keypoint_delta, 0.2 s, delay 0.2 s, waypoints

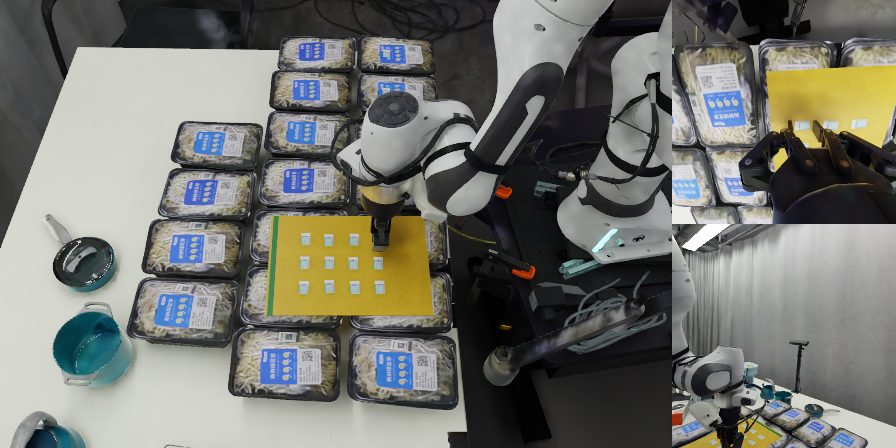R 81 950 588, 0 100 0, -4 0 -100, 40. Camera 1036, 0 84 55, 100 0 0

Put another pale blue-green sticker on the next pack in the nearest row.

R498499499497499460500499540
